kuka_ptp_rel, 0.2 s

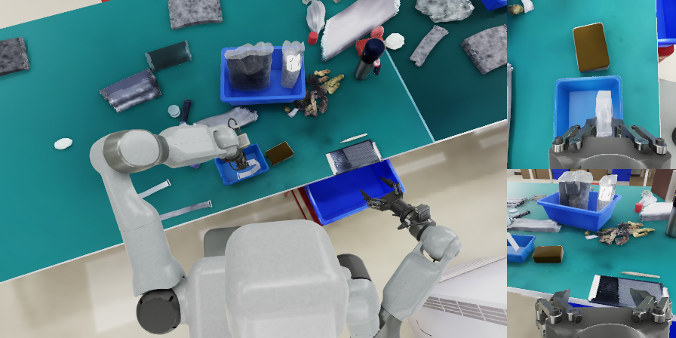R joints 84 -73 -86 117 5 -30 -80, 304 -437 196, 75 35 -56, 42 -91 -1, 89. L joints 127 81 -63 -95 -101 25 11, 449 -3 120, 7 -27 -96, -97 -26 0, 23. Camera 55 -4 1326, 29 -2 -96, -9 -100 -1

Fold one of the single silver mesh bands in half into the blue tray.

L: PTP_REL {A1 2.46, A2 0.70, A3 1.14, A4 1.20, A5 0.83, A6 -0.24, A7 -0.89}
L: GRIP(12.4)
